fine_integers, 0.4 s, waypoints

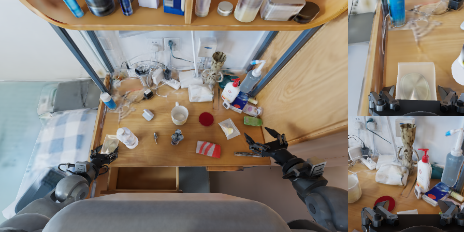R 300 -328 228, 80 22 -56, 28 -96 1, 89. L 277 319 16, 70 -7 -71, -10 -100 0, 82. Camera 113 -7 834, 38 0 -93, 1 -100 0
29985,-32807,22831,-26471,-3888,-14035,8940,27673,31876,1596,28660,-1428,11860,8242

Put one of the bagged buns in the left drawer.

29985,-32807,22831,-26471,-3888,-14035,8940,27774,31777,1398,28654,-1438,11859,8116
